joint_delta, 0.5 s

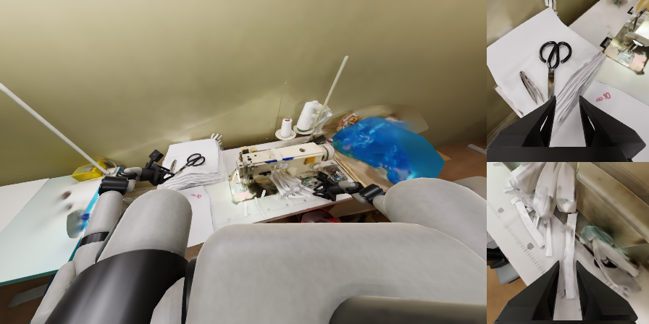R joints 14 56 0 -98 5 6 -56, 441 -313 13, 29 54 -79, 87 -48 -1, 28. L joints 21 47 35 -107 11 25 -67, 475 433 147, 58 -44 -68, -61 -79 -1, 39. Torso joints 693. Base. Camera 63 61 669, 68 2 -74, 0 -100 -2

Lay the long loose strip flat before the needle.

R489489496515491490498501 L500500500500500500500501 B500500499
